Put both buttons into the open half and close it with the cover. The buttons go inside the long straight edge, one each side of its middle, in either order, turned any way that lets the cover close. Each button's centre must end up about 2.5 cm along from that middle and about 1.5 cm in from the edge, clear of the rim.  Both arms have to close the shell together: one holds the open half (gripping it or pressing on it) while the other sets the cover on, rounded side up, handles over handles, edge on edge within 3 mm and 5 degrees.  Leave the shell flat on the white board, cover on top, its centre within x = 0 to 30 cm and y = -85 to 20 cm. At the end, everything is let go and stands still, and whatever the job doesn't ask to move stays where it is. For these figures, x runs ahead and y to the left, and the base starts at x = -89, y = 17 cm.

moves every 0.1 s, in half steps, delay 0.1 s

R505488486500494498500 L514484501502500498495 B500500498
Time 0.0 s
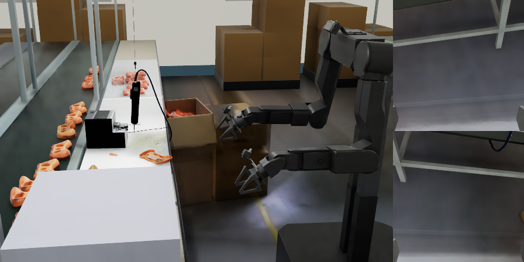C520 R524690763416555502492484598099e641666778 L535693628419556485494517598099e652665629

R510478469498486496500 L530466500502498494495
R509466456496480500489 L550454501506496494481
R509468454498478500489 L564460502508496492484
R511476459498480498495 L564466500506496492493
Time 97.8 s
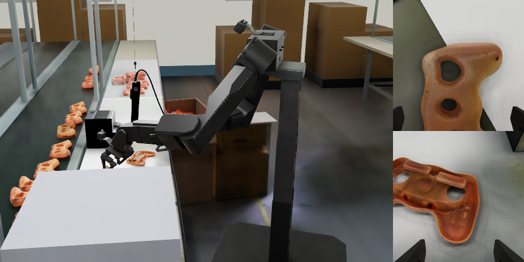C520 R455687715418557500500500600055e545661767 L414685658460590518542500591089e492623601

R519512494
R513516494
R507520496
R507522494
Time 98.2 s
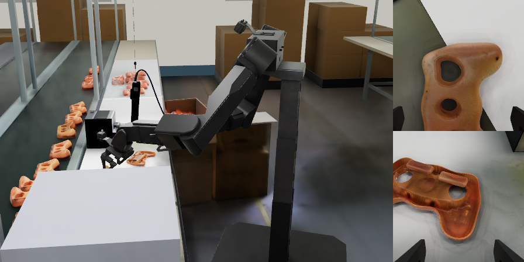C520 R455687714417556500500500600055e546661767 L414685658460590518542500591089e492623601

R508522500
R510516497
R509510495
R509512495
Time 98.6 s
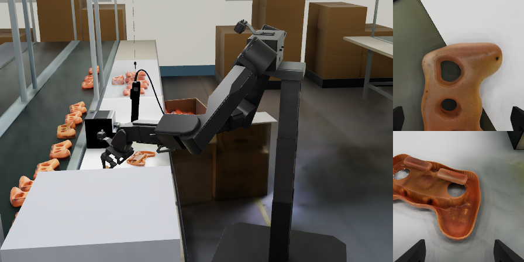C520 R455689714417556500500499600055e546661767 L414685658460590518542500591089e492623601

R509510495
R509512495
R509510495
R507508496
R503504497
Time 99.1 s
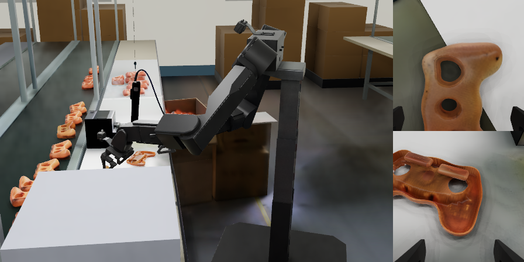C520 R456690714418557500500500600055e546662767 L414685658460590518542500591089e492623601

hold
hold
R491508497
R482514497499498498500
R479514500
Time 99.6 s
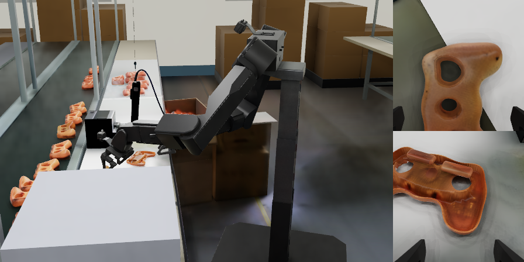C520 R456692713418558499498500600055e546662766 L414685658460590518542500591089e492623601

R476506509
R474500510
R471494508
R472498510
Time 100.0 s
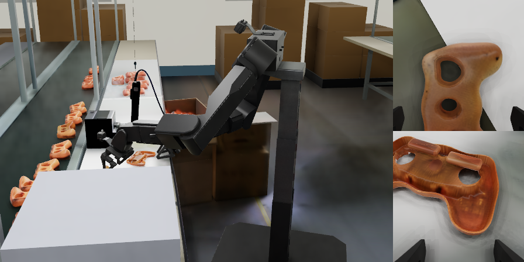C520 R454695711419559498498501600055e545662765 L414685658460590518542500591089e492623601

R477498513
R479500514
R479502514
R482502516504504499495
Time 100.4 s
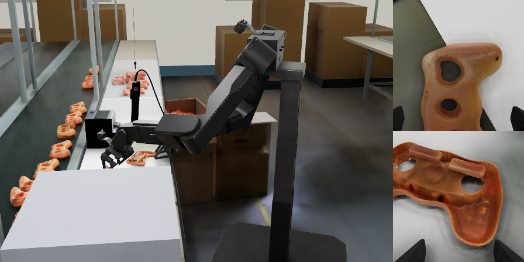C520 R452695711419558497497501600055e544661764 L414685658460590518542500591089e492623601

R486502517504504499495e482490509
R500500500500500500500 B500500500
R500500500500500500500 B500500500
R499498504
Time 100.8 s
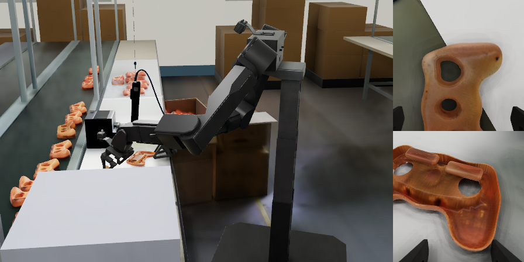C520 R451695711419558498499502600051e543661764 L414685658460590518542500591089e492623601

R497498505
R498498507
R498496509504502501500
R499492511507502502500
R497490511505500503500
R496488514
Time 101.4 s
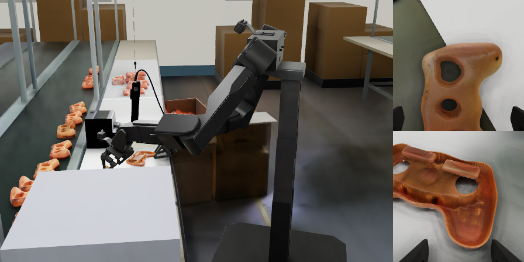C520 R452695712419559500500501600051e543661764 L414685658460590518542500591089e492623601

R493488512
R492490515
R488490516
R488492516
R486492517
R484492515
R484494515
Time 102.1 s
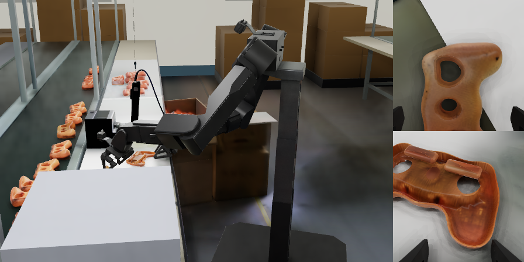C520 R452695711419559499499501600051e543661764 L414685658460590518542500591089e492623601

R484494515
R486496517e481490512
R486496515e481490512
R486496517507500502500
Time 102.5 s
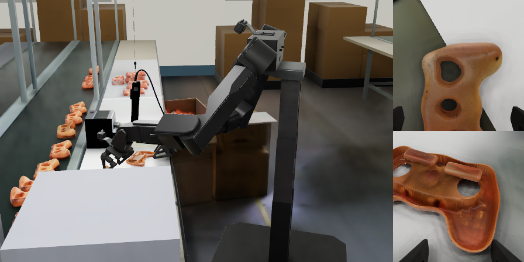C520 R451695711419559498500502600051e542660764 L414685658460590518542500591089e492623601

R492498517507500502500
R493496512
R494496508
R497496503
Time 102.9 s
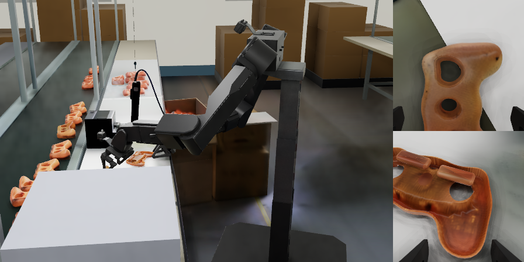C520 R449694713419558500500500600051e540659765 L414685658460590518542500591089e492623601

hold
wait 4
R496500499
R494500500
R496502499498502501495
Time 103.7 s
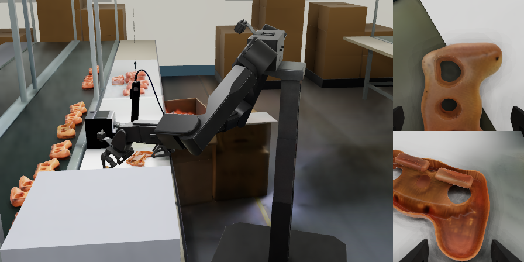C520 R449694713418558500500499600051e540659766 L414685658460590518542500591089e492623601

R498504499498502501495
R499504498499500498495
R501506496499500496495
R499504498498502499495
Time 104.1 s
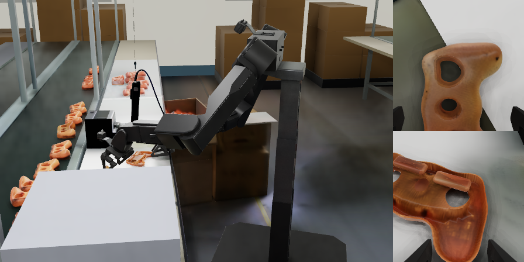C520 R449694714418557501500499600044e540659766 L414685658460590518542500591089e492623601

R499502498498502499495
R501502498499500498495
R503502495500500500495
R501500496500500500495
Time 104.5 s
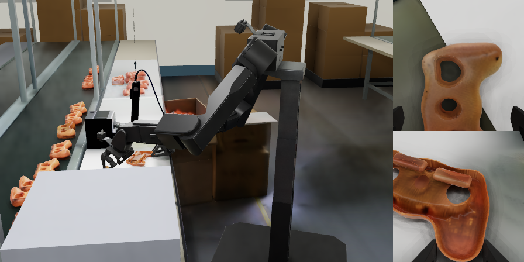C520 R449695714418558501500499600036e540659766 L414685658460590518542500591089e492623601

R501502496500500500495
R501500496498500501495
R501500498500500500509
hold
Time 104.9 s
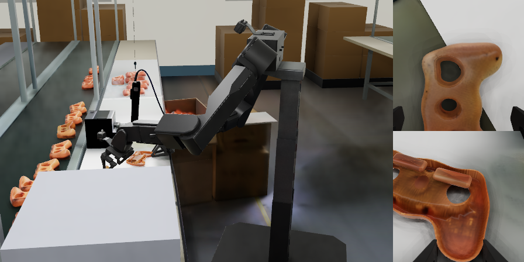C520 R449695714418558501500499600036e540659765 L414685658460590518542500591089e492623601

hold
hold
L499514496499502502500
L498526492
L502544487
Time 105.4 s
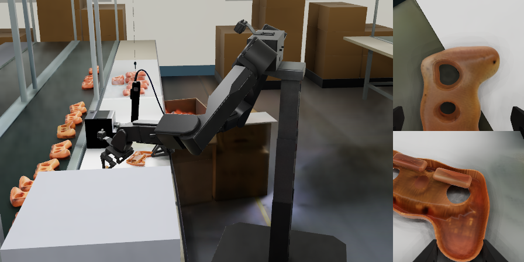C520 R449695714418558501500499600036e540659765 L414685658458589520543500590089e492623601

L502556479495496497500
L509558487495498497500
L513550496
L515540495
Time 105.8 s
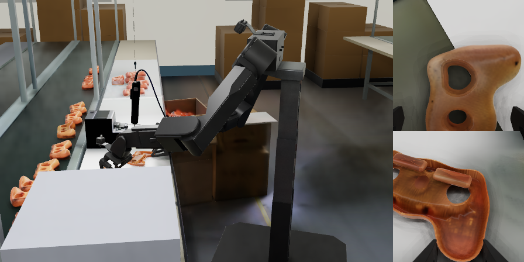C520 R449695714418558501500499600036e540659765 L413692656457588519542501591089e492625602

L517534493
L517530493
L515528494
L511522495497500497494
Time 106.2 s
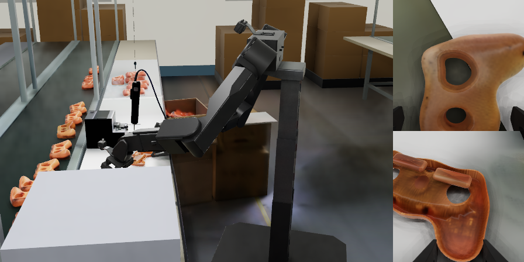C520 R449695714418558501500499600036e540659765 L414694656457588519542501591089e493626602

L509520495497500497494
L510518497497500497489
L510518497497500497489
L508518500497500497489
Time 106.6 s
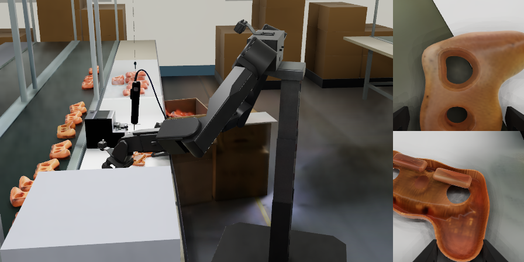C520 R449695714418558501500499600036e540659765 L414695655457588519542501591074e493626602

L508518500498500499489
L508514500498500499489
L508512498499500498489
L506510498499500498494
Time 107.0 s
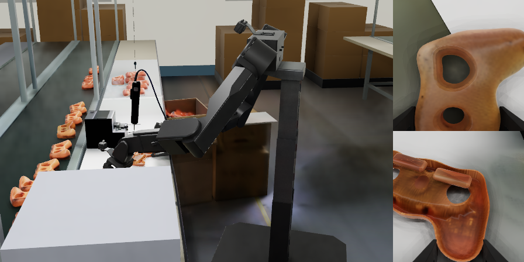C520 R449695714418558501500499600036e540659765 L414695656457588518542502591067e493626603

L508510498498500499494
L503504497498500499494
L502498499499500498505
L496484501
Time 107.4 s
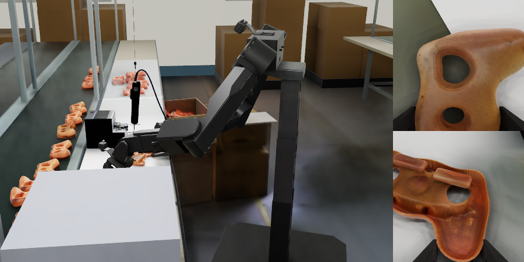C520 R449695714418558501500499600036e540659765 L414695656457588518542502591067e493626603

L492470502
L490456509500506500500
L488446516501512502500
L484440532502524506500
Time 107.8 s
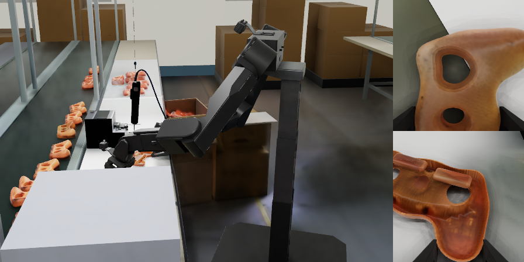C520 R449695714418558501500499600036e540659765 L416695657462591517544502590067e492626603

L482438537502532508500
L484448538502534508500
L489456539502534506500
L487464535501534504500
